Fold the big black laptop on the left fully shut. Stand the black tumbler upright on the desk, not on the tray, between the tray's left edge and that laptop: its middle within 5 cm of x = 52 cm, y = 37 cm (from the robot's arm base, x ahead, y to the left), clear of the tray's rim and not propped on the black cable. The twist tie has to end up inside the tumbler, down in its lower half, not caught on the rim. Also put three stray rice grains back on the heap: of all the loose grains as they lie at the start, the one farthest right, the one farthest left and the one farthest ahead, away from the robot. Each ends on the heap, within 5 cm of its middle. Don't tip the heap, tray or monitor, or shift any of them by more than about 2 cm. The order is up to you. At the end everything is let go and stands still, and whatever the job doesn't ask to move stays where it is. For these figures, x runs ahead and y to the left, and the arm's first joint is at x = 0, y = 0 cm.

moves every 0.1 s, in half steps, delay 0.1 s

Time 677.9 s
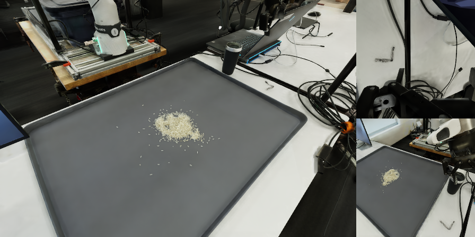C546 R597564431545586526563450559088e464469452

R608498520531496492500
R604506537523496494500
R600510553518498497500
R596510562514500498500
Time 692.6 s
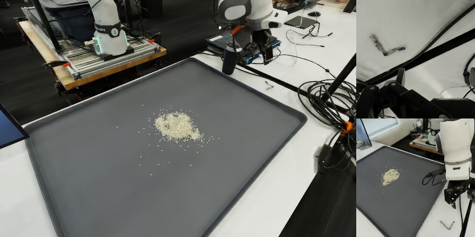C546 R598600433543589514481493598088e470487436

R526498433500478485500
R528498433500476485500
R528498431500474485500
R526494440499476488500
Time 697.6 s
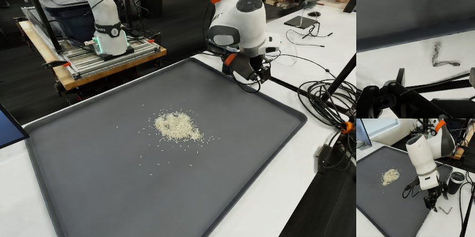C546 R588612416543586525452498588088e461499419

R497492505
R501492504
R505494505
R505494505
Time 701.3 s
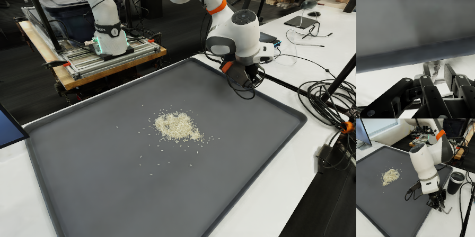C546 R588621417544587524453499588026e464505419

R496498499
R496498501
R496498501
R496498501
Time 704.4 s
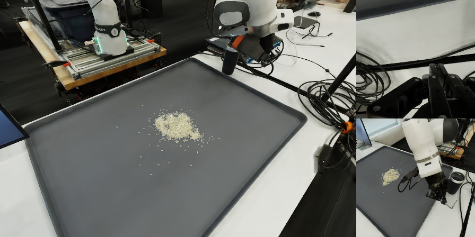C546 R591589414545586523452503587008e458488423

R466436529471520532492
R463446532463524534492
R460444531459524535492
R457440527457526536492
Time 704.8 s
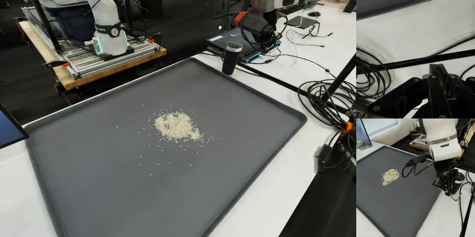C546 R588581420534594507457508590008e458476435

R456438522457526534492
R455438520456528532492
R456444522456526532492
R458448523456526532492
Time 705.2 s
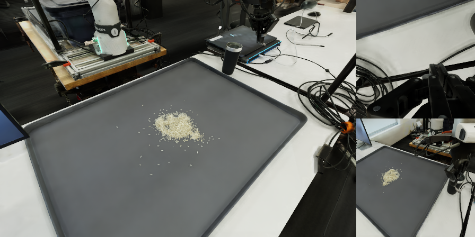C546 R582574425519597487463519591008e460468448

R462458528458526529492
R466464529458526529492
R469474533457526527492
R472484534457526527492
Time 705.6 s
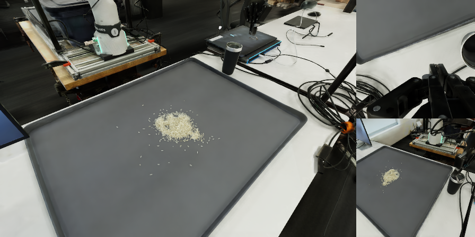C546 R574568431500594466468532589008e462465458

R473492538457524527492
R479502538461522524492
R495508528471518518492
R502518522480514511492
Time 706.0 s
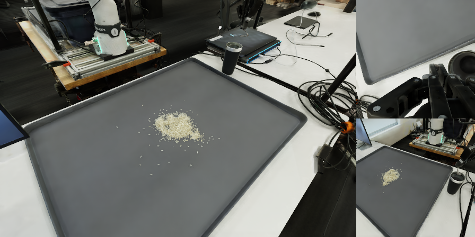C546 R566566438483584449470545584008e466466465

R504520516487512507492
R505520511489510505492
R505516513490508502492
R508514515492508502492
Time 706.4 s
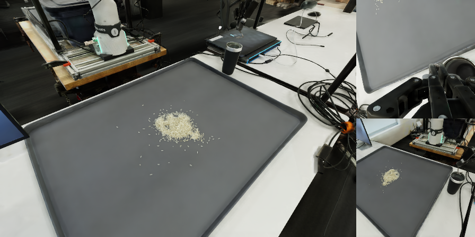C546 R563568441477580445471549582008e469468467

R508512515492506502493
R506512515492506502492
R506514515492506502492
R505514513492506502492
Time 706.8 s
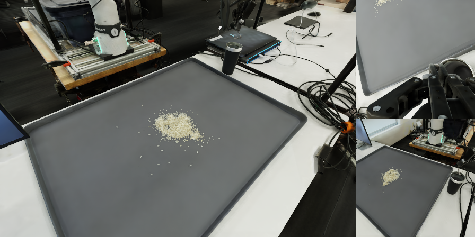C546 R562570443475579444471550582008e470469468

R508512508492506500492
R510510506494504500492
R511508503494504500493
R511506501494504500493
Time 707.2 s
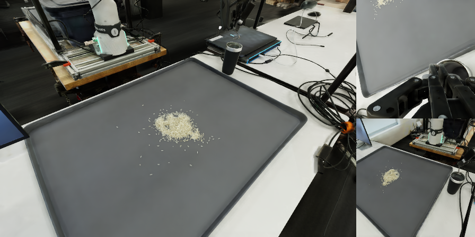C546 R562570444474578443472550582008e471469469

R513506501494504500492
R513506503494504500492
R513506503
R513504503
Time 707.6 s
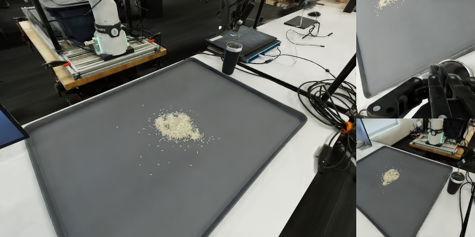C546 R562571444474577441472552581008e472470469

R511502501
R506500499
R503498497
hold
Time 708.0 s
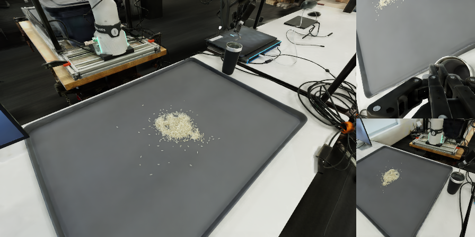C546 R563571444473576441473553581008e473471469

hold
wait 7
R496520501
R494540500
R493558498
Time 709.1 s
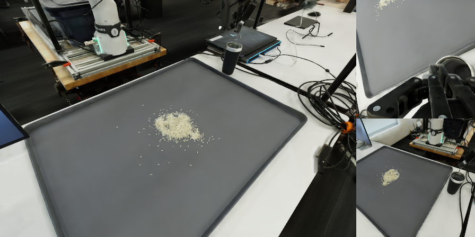C546 R563572444473576441473553581008e474472469

R497566497
R503560495
R505552495
R507542496500500494493
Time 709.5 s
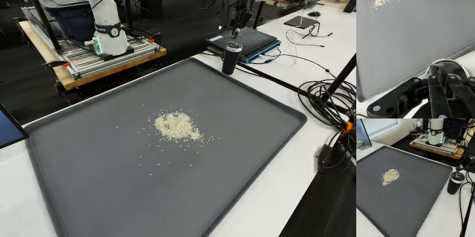C546 R561579444471576441472552581008e475474468

R508536498500500494493
R506530500500500494493
R506524500500500494493
R506524500500500494493
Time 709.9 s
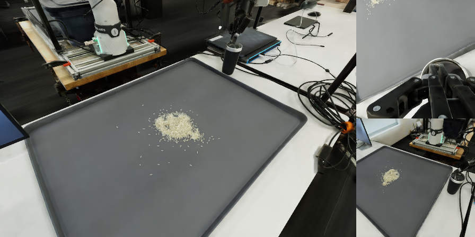C546 R561584444471576441472552581008e477476468

R506524500500500494493
R506528500500500494493
R508526500500500494493
R508522500500500494493
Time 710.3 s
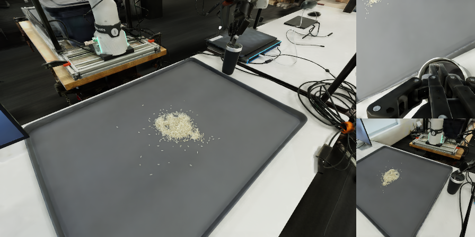C546 R561586444471576442472552581008e477476468

R508516500500500494493
R508512500500500494493
R508510500500500494493
R508508500500500494493
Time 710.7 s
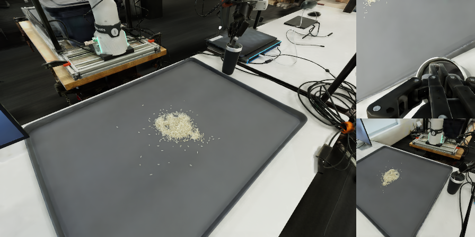C546 R562587444472576442473552581008e478477467

R504508499
R502506500
hold
hold
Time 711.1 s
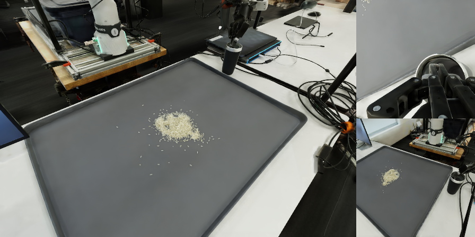C546 R562588443473577442474552581008e478477467

hold
hold
hold
R500498500500500500514
R500498500500500500512
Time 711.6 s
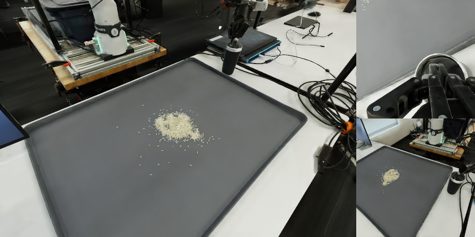C546 R562588444473577442474552581008e478477467

R500498500500500500511
hold
hold
hold
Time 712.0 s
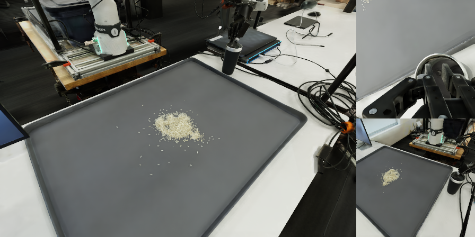C546 R562588444473577442474552581019e478477468

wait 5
R501454506
R505412511
R503416512
R495436512
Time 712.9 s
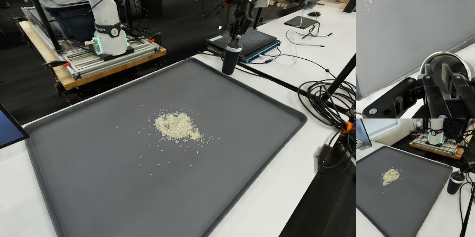C546 R564583443475577441475554580019e477475468

R489468513504500507500
R486492510504500509500
R484502508505500511500
R484504508506500509500
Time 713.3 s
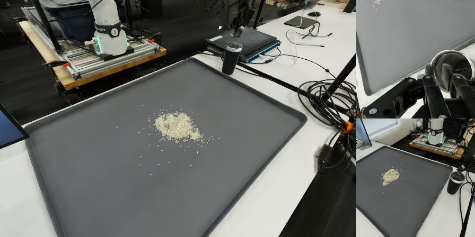C546 R564577444476576440475555580019e474473469

R489504507506500507500
R495502505503500505500
hold
hold
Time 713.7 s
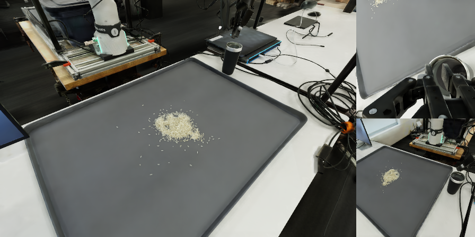C546 R562577445473576441473553580019e474472469

R504502499
R504502499
R504502499
R504502501
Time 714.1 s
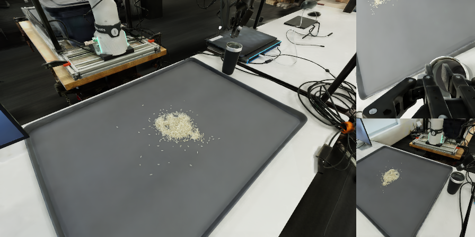C546 R562577445473576441473552581019e474473469

R504502501
hold
hold
hold
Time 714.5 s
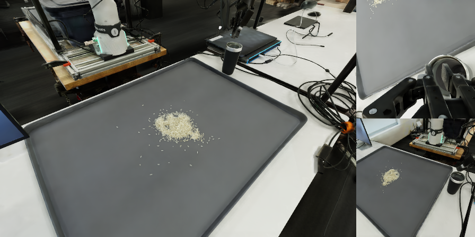C546 R563577445473577442473552581019e475473469

R502486501515500492540
R503472503530500486540
R511462503540498479540
R513450501545498474540
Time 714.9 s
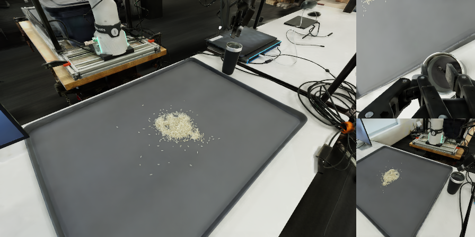C546 R565577447475584452476543587040e472471467

R514452507545498474540
R514458513545498474540
R516466521543496475531
R518472522543498473522
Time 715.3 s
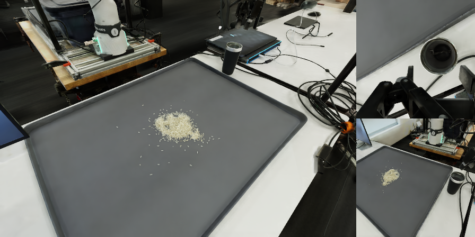C546 R569570447484595473480524595070e467467462

R520474522543498473514
R519474520543498475505
R509482512528498480500
R497490505514500488500
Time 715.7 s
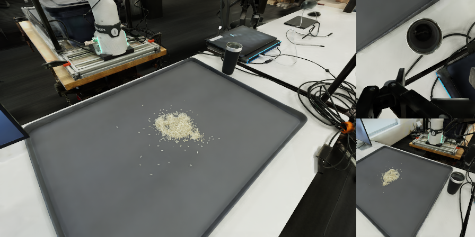C546 R574566451496600497482502598088e463465458

R491498504502500493500
R487500505
R489500505497500495500
R488500501497500495500
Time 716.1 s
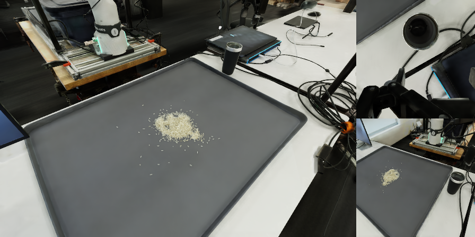C546 R575566452499600502481498598088e461464457

R485500498
R484500496
R488500495
R495500495
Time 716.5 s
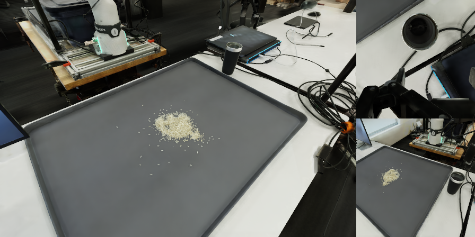C546 R573565452500600501481499598088e460463458

hold
hold
R504502499
R504502501
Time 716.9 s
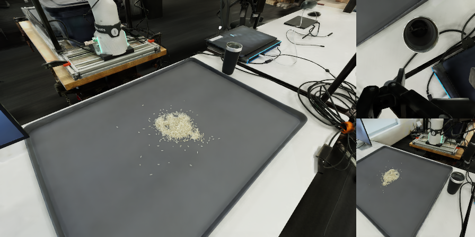C546 R573565451500600500482500598088e459462458

R504502501
R504502501
R504502501
R505502503
R505500503
R505500503
R504500501
R504500499
R504500499
R504500499
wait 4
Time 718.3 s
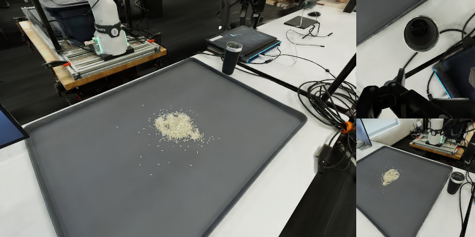C546 R573565451500600500481500598088e459462459

hold
hold
hold
hold
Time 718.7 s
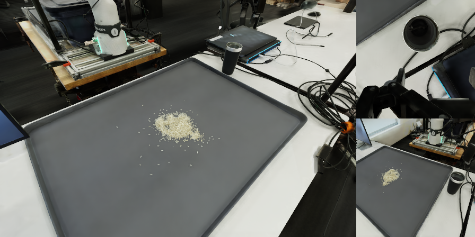C546 R573566452500600501482499598088e459463458

hold
hold
hold
hold
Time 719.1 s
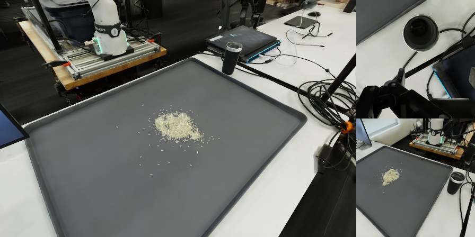C546 R574565452500600501481499598088e459463458

hold
hold
hold
hold
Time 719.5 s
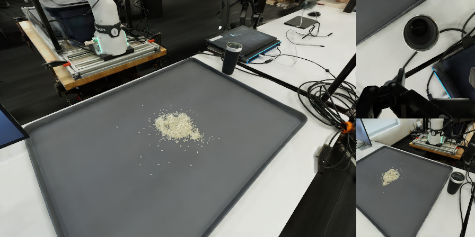C546 R574565452500600501481499598088e459463458

hold
hold
hold
hold
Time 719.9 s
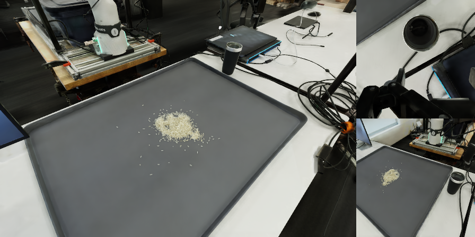C546 R574565452500600501481499598088e459463458

done
